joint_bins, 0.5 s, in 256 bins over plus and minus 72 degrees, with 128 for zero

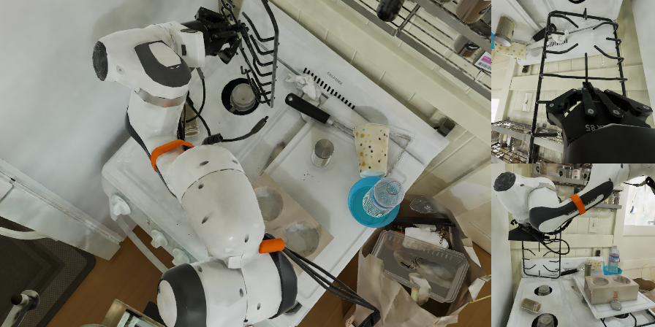R joints -9 36 55 -93 -92 107 105, 723 276 318, 72 -43 -55, 52 86 1, 8. Camera 210 -6 1512, 21 11 -97, 47 -89 0

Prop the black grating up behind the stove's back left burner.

129 129 127 127 127 129 130 0
